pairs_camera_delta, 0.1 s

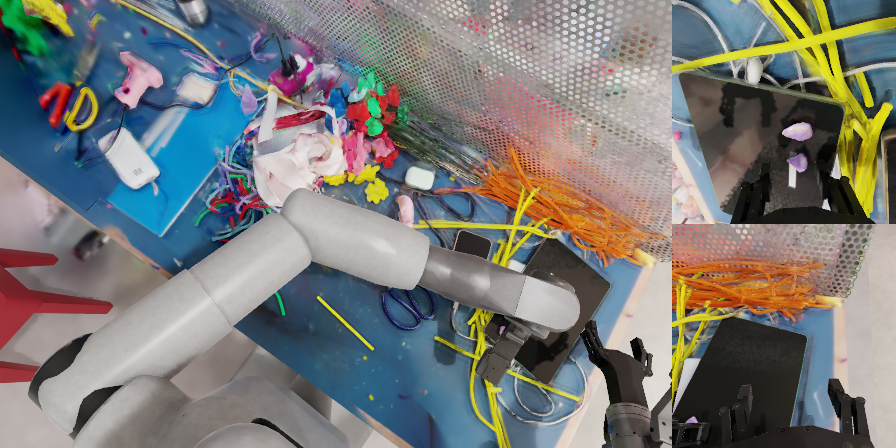R 479 192 702, 31 -62 72, 93 37 -8, 72. L 353 174 785, 30 27 92, -79 -46 40, 42. Camera 846, 0 -24 -97

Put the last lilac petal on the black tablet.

L: position x=-18 y=-14 z=-21 rotation rx=+0.5 ry=-0.6 rz=+0.0 grip=+2
